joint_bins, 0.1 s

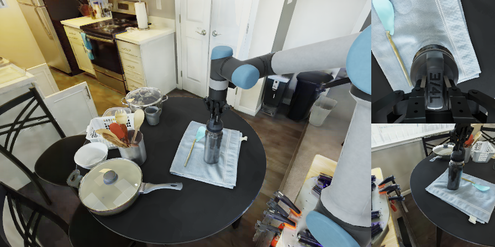R joints -200 -77 105 -117 -90 -294, 555 -57 292, -1 0 -100, -100 -7 1, 18. Camera 200 549 826, 51 -58 -64, -76 -65 -1

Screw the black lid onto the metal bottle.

128 128 128 128 128 128 1
